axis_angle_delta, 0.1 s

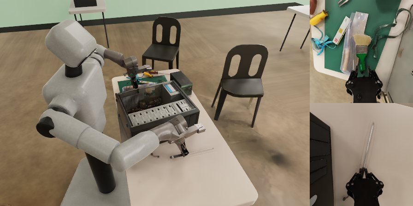R 515 -42 31, 20 12 -97, 51 -86 0, 11. L 154 485 65, 5 19 -98, 56 -82 -13, 36. Camera 440 -727 959, -9 76 -64, 99 11 -1

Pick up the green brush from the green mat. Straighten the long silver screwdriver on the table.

right position: 0.4 0.1 -0.1; rotation: -0.16 -0.21 0.96 2.0; gripper: 0.0
left position: -0.5 -0.3 -0.2; rotation: -0.17 0.80 0.57 0.8; gripper: 3.7
